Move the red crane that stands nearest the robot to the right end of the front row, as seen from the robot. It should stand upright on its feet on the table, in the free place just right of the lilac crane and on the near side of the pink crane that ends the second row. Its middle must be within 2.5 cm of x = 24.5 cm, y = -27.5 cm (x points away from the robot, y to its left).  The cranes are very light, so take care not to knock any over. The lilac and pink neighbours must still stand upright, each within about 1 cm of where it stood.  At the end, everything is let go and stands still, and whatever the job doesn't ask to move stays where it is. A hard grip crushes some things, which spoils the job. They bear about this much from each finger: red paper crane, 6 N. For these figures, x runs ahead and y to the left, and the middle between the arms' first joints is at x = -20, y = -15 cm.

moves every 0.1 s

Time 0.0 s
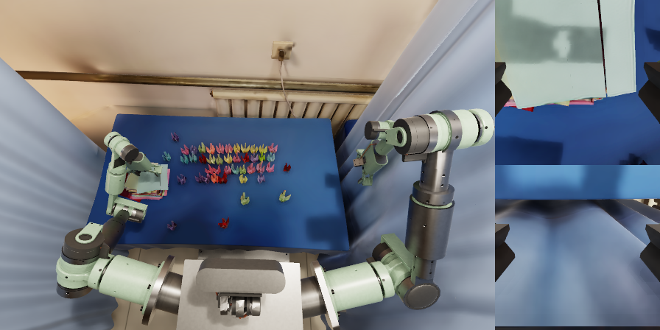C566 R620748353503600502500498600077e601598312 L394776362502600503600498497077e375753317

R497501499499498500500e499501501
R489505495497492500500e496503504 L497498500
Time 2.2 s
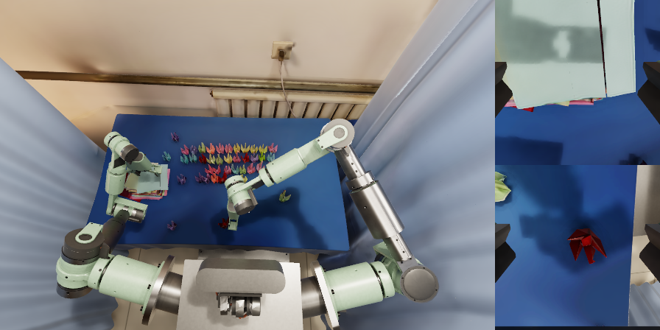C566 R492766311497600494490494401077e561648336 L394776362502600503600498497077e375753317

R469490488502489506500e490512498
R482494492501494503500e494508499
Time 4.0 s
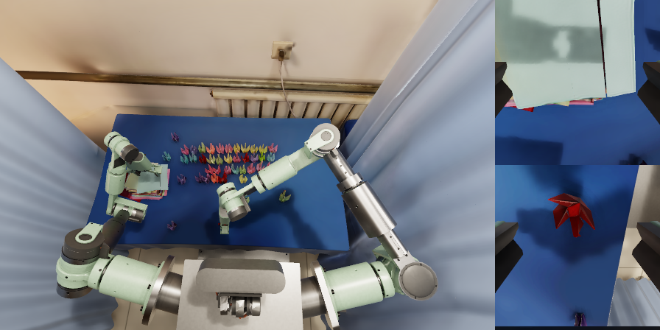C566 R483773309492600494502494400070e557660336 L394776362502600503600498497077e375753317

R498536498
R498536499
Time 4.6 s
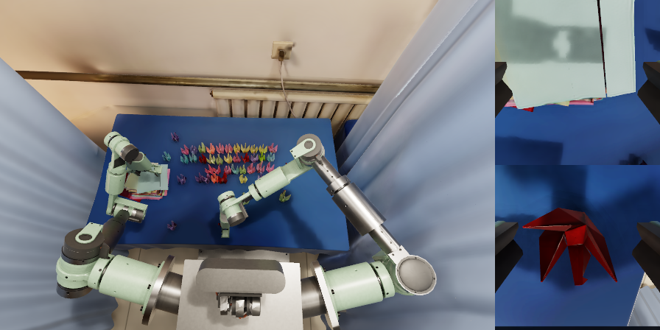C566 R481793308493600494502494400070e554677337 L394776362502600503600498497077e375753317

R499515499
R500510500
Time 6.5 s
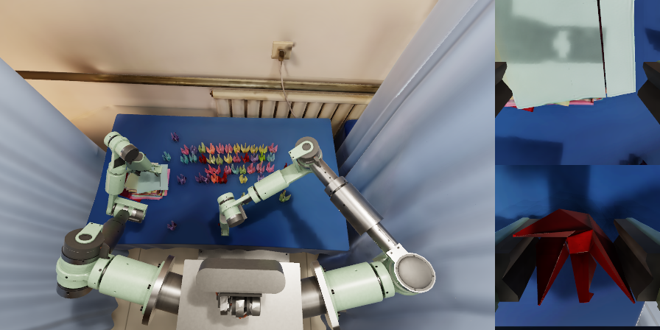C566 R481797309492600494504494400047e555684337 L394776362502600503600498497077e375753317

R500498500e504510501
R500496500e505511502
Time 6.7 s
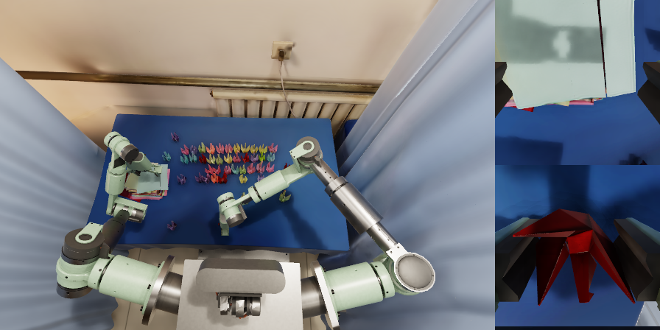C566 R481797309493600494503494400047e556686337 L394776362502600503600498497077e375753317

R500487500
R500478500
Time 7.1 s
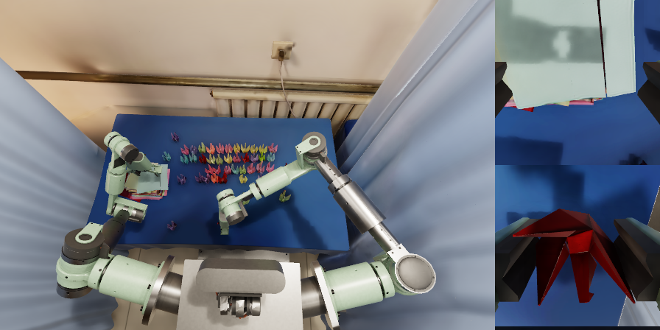C566 R481785308493599493504493400047e557680338 L394776362502600503600498497077e375753317

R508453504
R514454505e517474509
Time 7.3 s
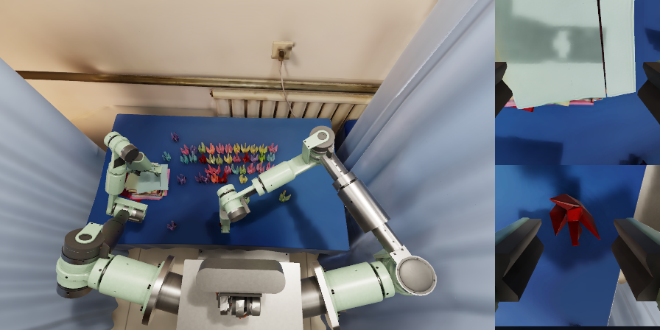C566 R483775309493599493504493400047e560674340 L394776362502600503600498497077e375753317

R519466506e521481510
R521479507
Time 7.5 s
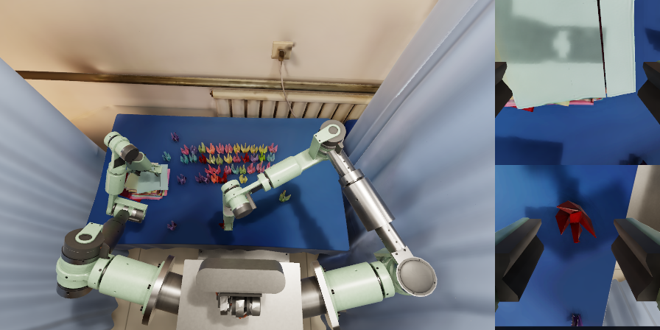C566 R487769309492599493504494400047e564670342 L394776362502600503600498497077e375753317

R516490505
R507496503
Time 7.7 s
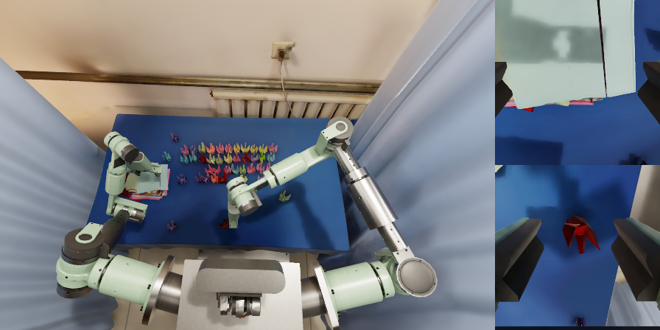C566 R491768311493600494503494400047e567668343 L394776362502600503600498497077e375753317

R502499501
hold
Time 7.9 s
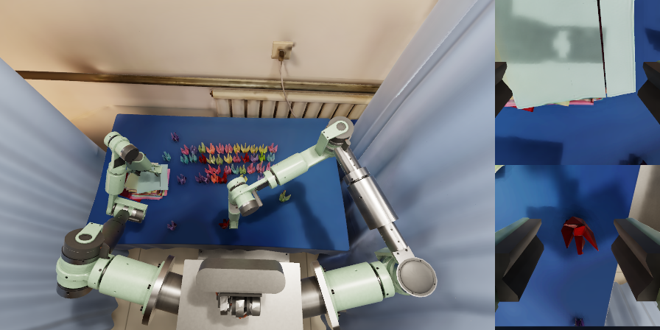C566 R491767311493600494504494400047e568668343 L394776362502600503600498497077e375753317

hold
hold
R498499497501500500526
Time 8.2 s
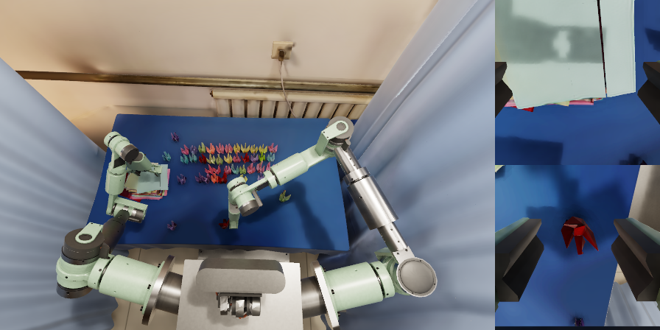C566 R491767311493600494503494400050e567668343 L394776362502600503600498497077e375753317

R496499495501501501526
R489506490504504504520
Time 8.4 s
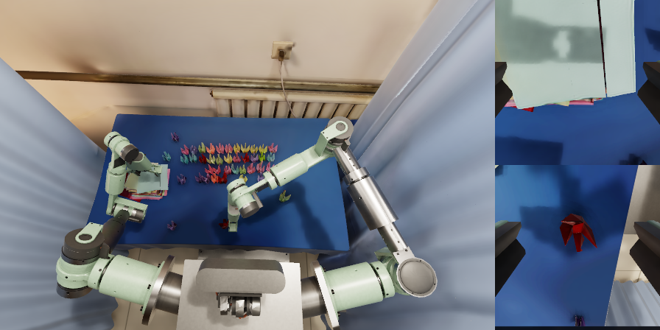C566 R490768310491600496501496400070e566668342 L394776362502600503600498497077e375753317

R483513486507507506505
R485527492509507507500
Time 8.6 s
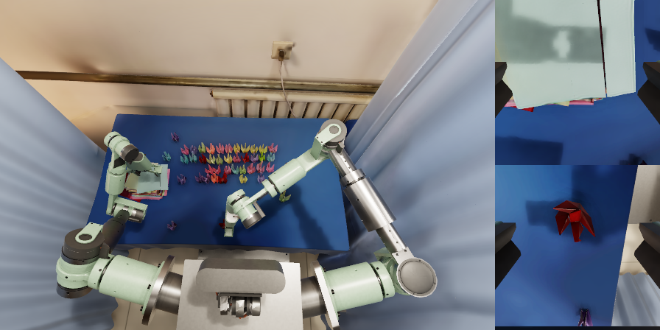C566 R486771307486599502494502400072e563669341 L394776362502600503600498497077e375753317

R489538501509507508500
R492541502505503505500
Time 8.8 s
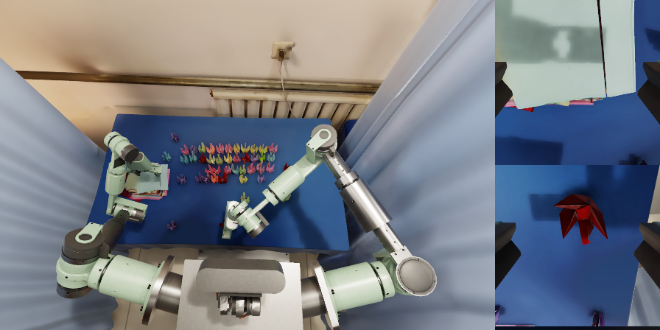C566 R484780308482598509490508401072e561674340 L394776362502600503600498497077e375753317

R493539501
R494534502
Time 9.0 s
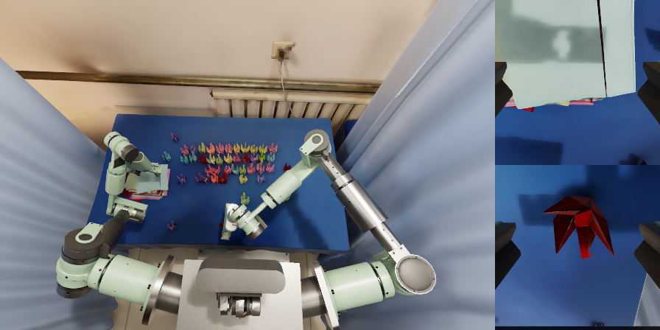C566 R482787309481598510490508401072e559680340 L394776362502600503600498497077e375753317

R495530501e497531496
R496521501e499527497
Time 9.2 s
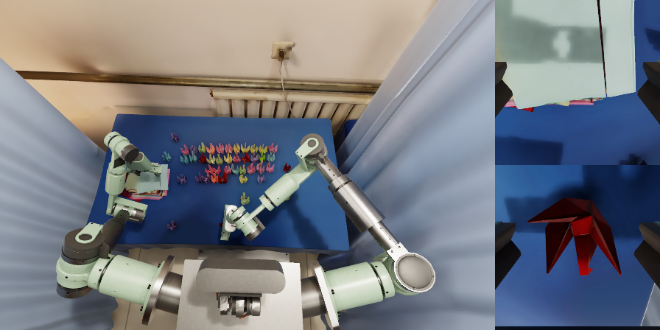C566 R481793309481598509490507401072e559685339 L394776362502600503600498497077e375753317

R498515500
R499508500
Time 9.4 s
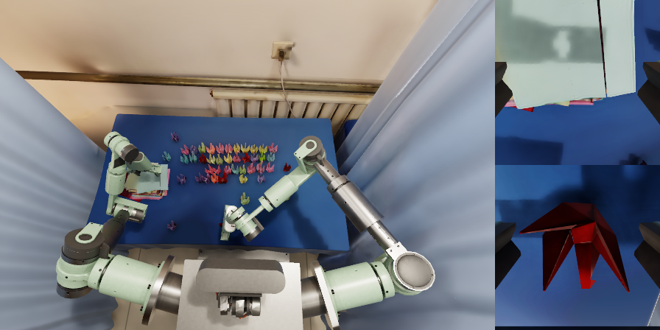C566 R481795309481598510490508401072e559688339 L394776362502600503600498497077e375753317

R499504500
Re501508499
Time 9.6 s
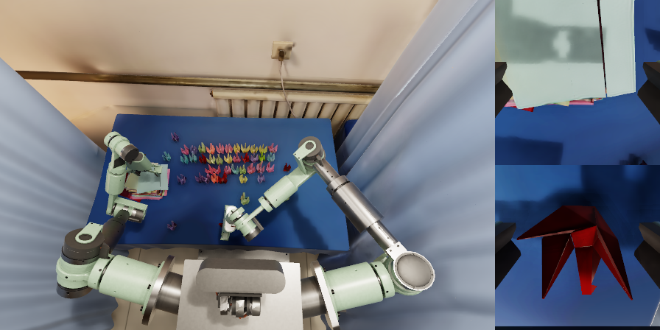C566 R481796309481598510490508401072e559689339 L394776362502600503600498497077e375753317

Re501507500
hold
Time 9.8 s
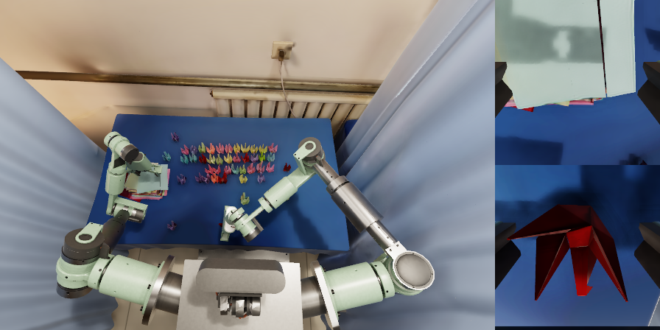C566 R480796309481598509490507401072e559690338 L394776362502600503600498497077e375753317

hold
hold
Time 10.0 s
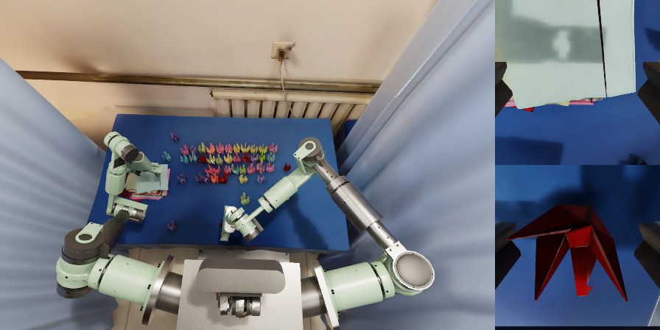C566 R480796309481598509490507401072e559690338 L394776362502600503600498497077e375753317

R501499500500500500481
R501499500500500500481
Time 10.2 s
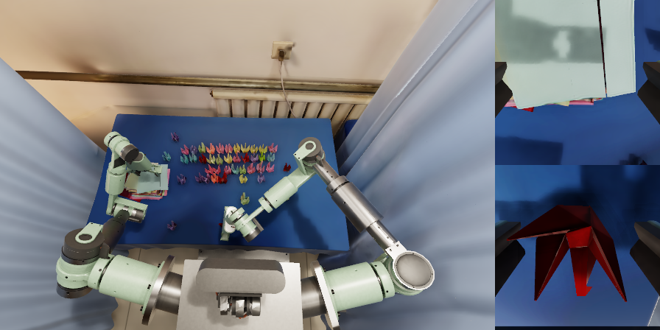C566 R480796309481598509490507401059e559690338 L394776362502600503600498497077e375753317

R501500500500500500486
hold
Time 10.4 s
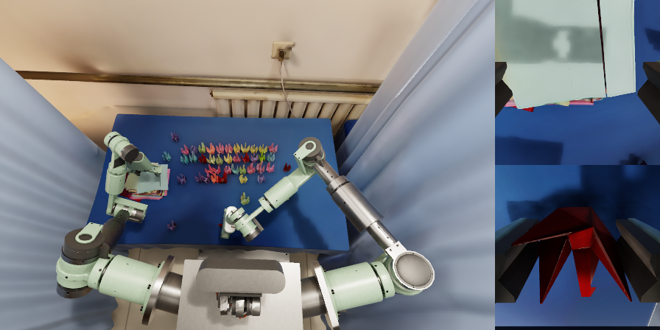C566 R480796309481598509491508401050e559690338 L394776362502600503600498497077e375753317

hold
hold
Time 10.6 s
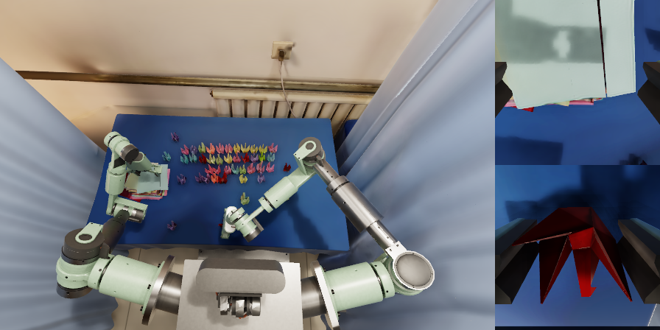C566 R481796309481598509491508401052e559690339 L394776362502600503600498497077e375753317

hold
R500499500500500500495
R500499500500500499495
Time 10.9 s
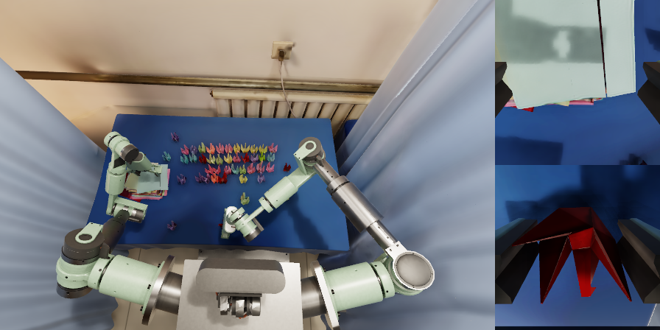C566 R481796309481598509490507401049e559690339 L394776362502600503600498497077e375753317

hold
Re501505500
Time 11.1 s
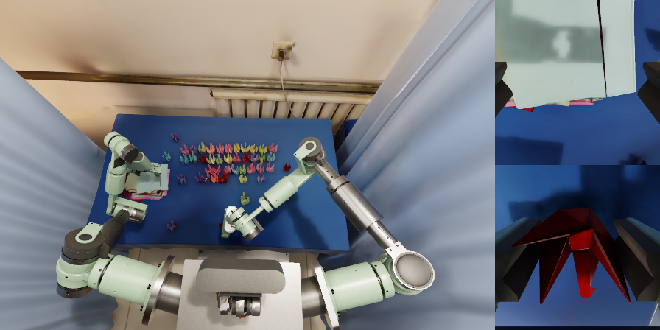C566 R481796309481598509490508401047e559690338 L394776362502600503600498497077e375753317

Re502505500
hold
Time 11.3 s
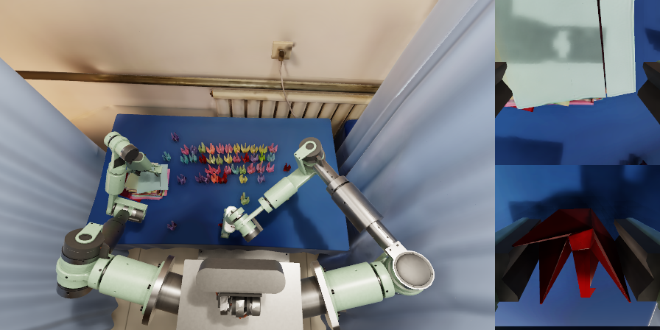C566 R481796309481598509490508401047e560691338 L394776362502600503600498497077e375753317

hold
hold
R500498501
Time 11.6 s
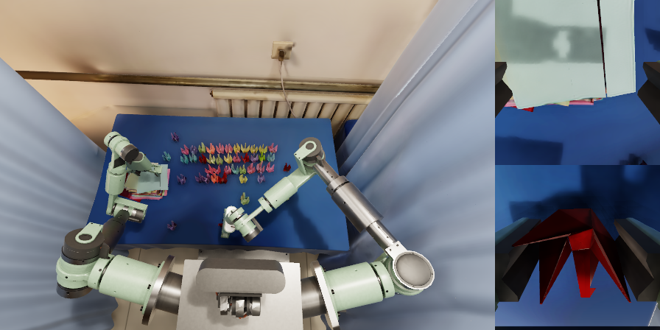C566 R481796309482598509491508401047e560691338 L394776362502600503600498497077e375753317

R500496501
R500491500
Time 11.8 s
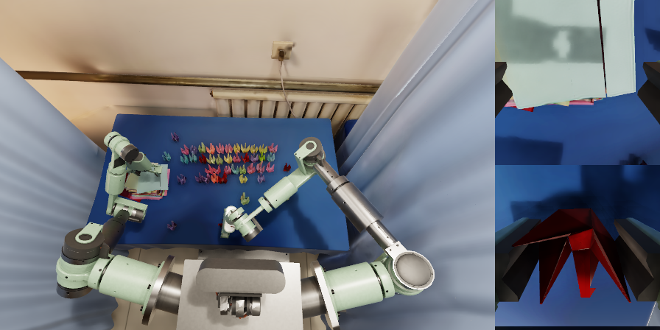C566 R481795309482598509491507401047e560690339 L394776362502600503600498497077e375753317

R500486500
R500488500e503501502
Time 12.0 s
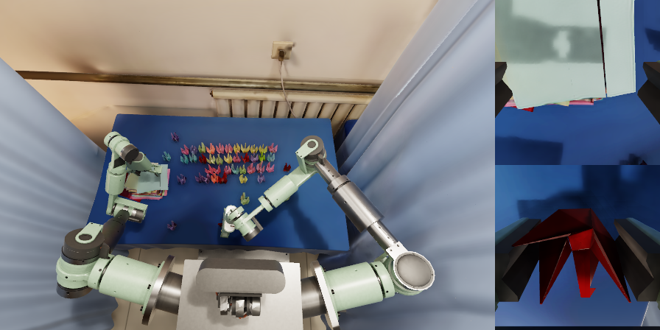C566 R480792309482598509491508401047e560689339 L394776362502600503600498497077e375753317

R500493500e504506501
R499497500
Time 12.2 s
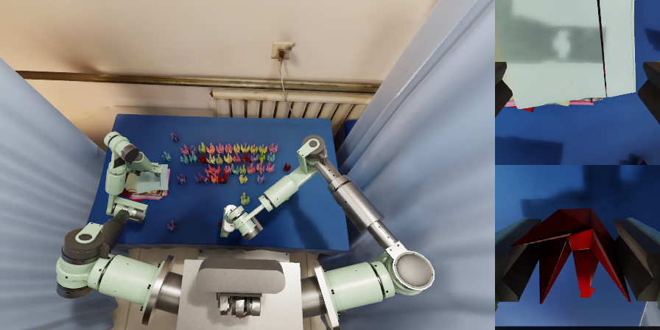C566 R481791309482598509491508401047e560690339 L394776362502600503600498497077e375753317

hold
hold
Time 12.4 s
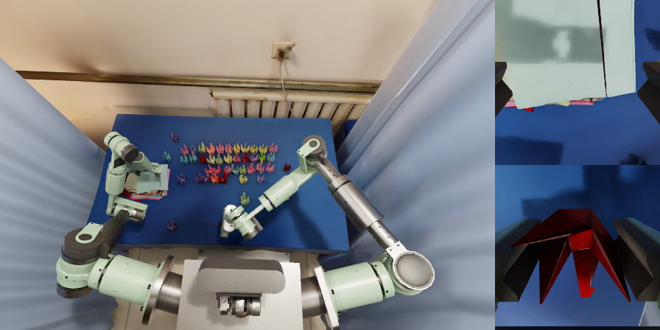C566 R480791309482598509491508401047e560690339 L394776362502600503600498497077e375753317

hold
R501495500
R501491500500501500500
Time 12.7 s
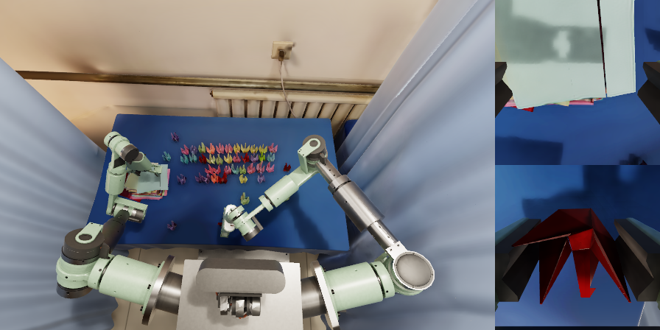C566 R481790309482598509490507401047e561689339 L394776362502600503600498497077e375753317

R505476500500503500500
R509460501500505500500
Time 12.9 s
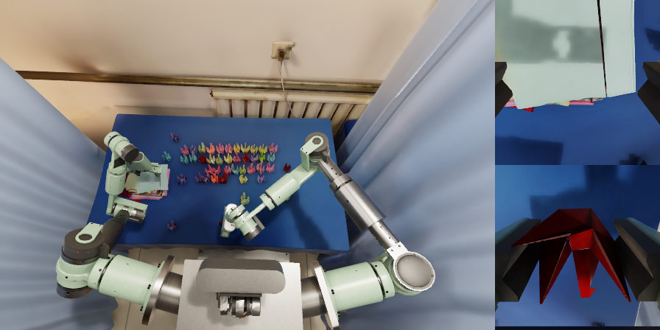C566 R482783308482598509488507401047e562686340 L394776362502600503600498497077e375753317

R520454504500505501500
R529455506500505501500
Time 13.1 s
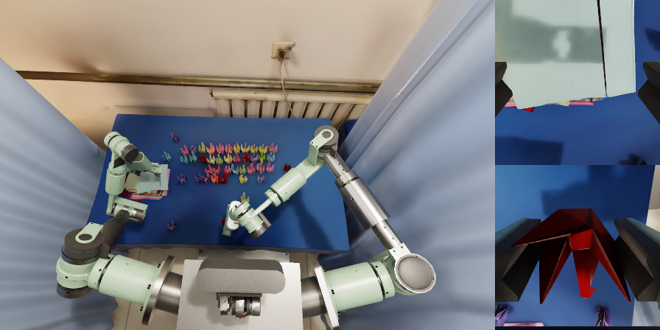C566 R487773309482598510484507402047e566679342 L394776362502600503600498497077e375753317

R535468512501505500500
R538478516501505500500
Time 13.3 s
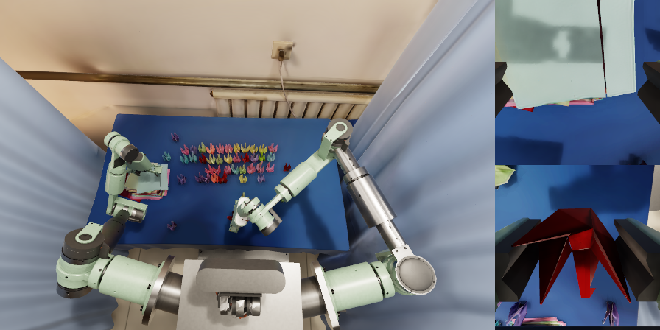C566 R495767311482598511480507402047e572674345 L394776362502600503600498497077e375753317

R528490513500504500500
R514498508
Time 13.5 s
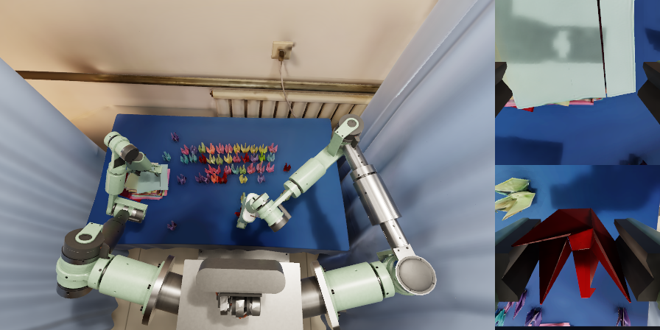C566 R500766314483598512478508403047e577673347 L394776362502600503600498497077e375753317

R505499503
hold
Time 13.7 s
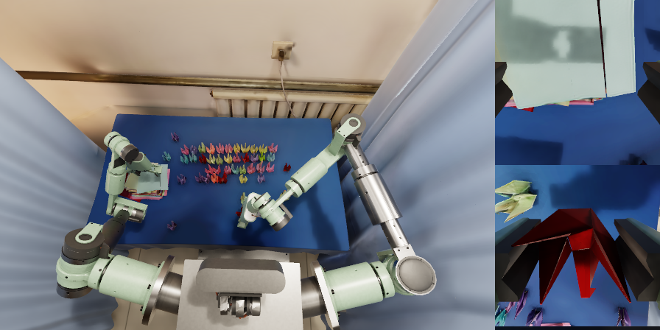C566 R501766314483598512478508403047e578672347 L394776362502600503600498497077e375753317

hold
hold
R503502501500500499500e500496500
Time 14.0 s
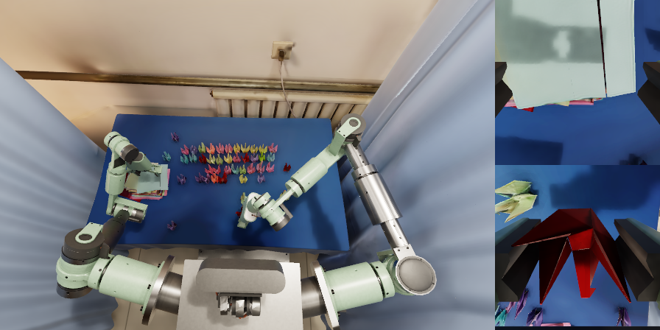C566 R501766314483598512478508403047e578672347 L394776362502600503600498497077e375753317

R513508504499500496500e504486500
R526514509497501494500e509472500
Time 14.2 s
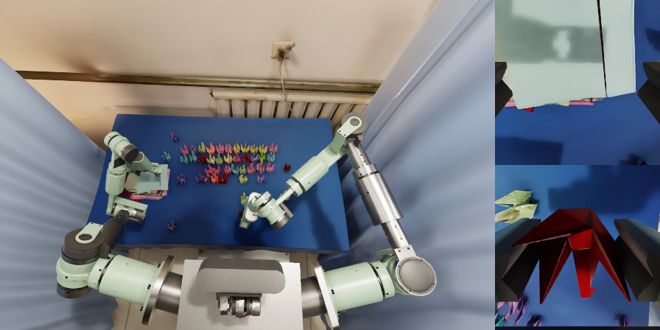C566 R505768314486599510478507403047e580668347 L394776362502600503600498497077e375753317

R536515517496504493500e515460499
R543514525496508492500e518451496
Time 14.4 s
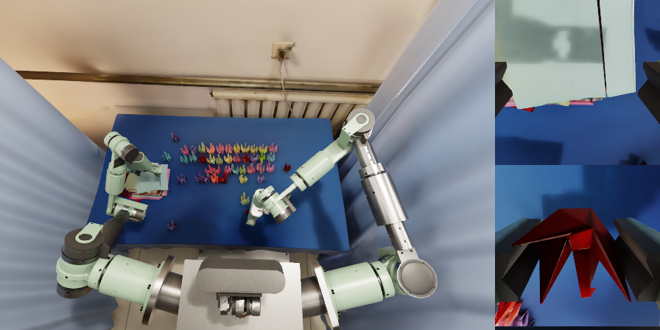C566 R513772318492599507474505403047e583659346 L394776362502600503600498497077e375753317

R546508535496512494500e521443492
R546501543497515497500e524441487
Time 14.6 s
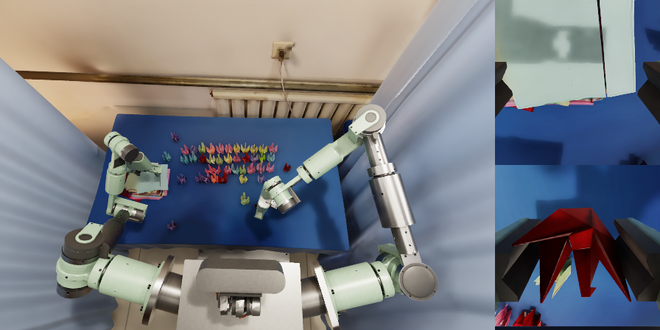C566 R523773325496600504465502406047e588647344 L394776362502600503600498497077e375753317

R540491550498518501500e526440483
R533484554500519504500e525446480
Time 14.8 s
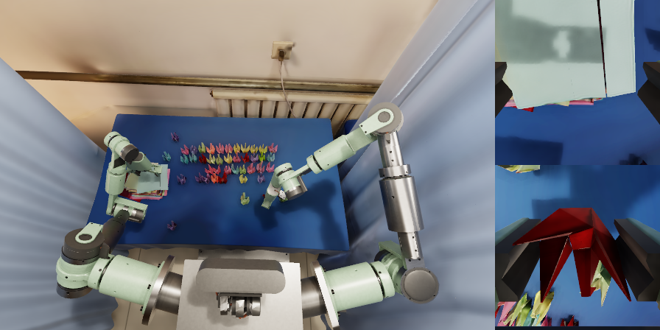C566 R532771336495600503453501412047e593635340 L394776362502600503600498497077e375753317

R527477557503520507500e524451478
R520475552504518508500e520459478
